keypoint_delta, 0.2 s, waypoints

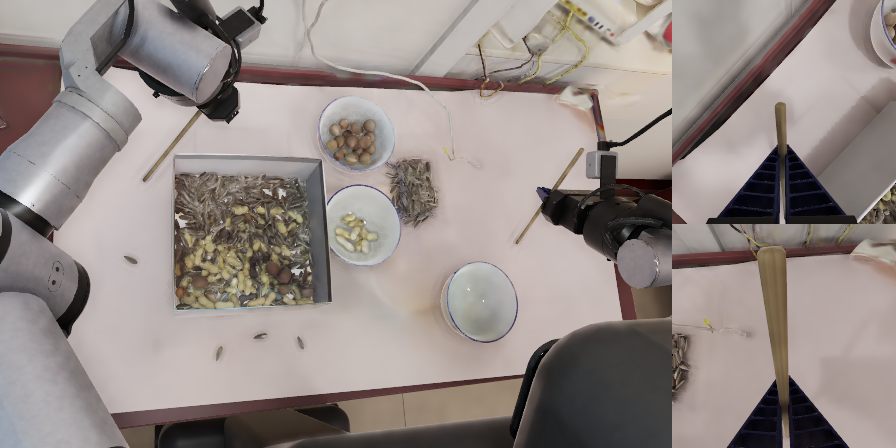R 624 763 293, -5 77 64, 100 0 8, 7. L 37 754 382, 27 91 31, 76 0 -65, 7. Camera 862, 28 93 24, 96 -29 0

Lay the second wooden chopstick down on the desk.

R498515528505508490496508489 L507527509504494509511494504
